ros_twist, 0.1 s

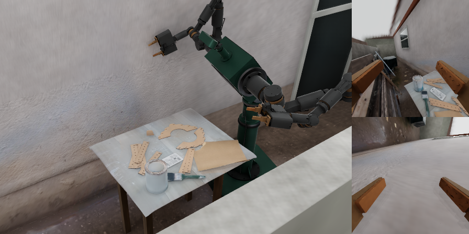R 377 -397 367, 94 0 -35, 35 0 94, 72. L 215 540 438, 95 -26 18, -24 -97 -10, 72. Camera 914 1539 1224, -28 -78 -56, -94 34 0

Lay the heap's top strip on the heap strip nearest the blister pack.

right_twist: {linear: {x: 0.000, y: 0.000, z: 0.000}, angular: {x: 0.00, y: 0.00, z: 0.00}}
right_gripper: {position: 0.072}
left_twist: {linear: {x: 0.017, y: 0.048, z: -0.052}, angular: {x: 0.79, y: 0.65, z: 0.01}}
left_gripper: {position: 0.072}
